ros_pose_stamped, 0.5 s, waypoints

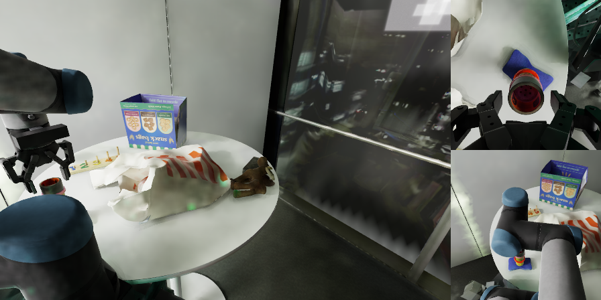R 233 -132 140, 0 0 -100, 18 98 0, 64. Camera -356 137 474, 34 -84 -43, -92 -39 3
pose: {position: {x: 0.2328, y: -0.1319, z: 0.1397}, orientation: {x: -0.090, y: -0.996, z: 0.000, w: 0.000}}
gripper: {position: 0.0637}

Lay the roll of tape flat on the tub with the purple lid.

pose: {position: {x: 0.2328, y: -0.1322, z: 0.1671}, orientation: {x: -0.090, y: -0.996, z: 0.000, w: 0.001}}
gripper: {position: 0.0639}
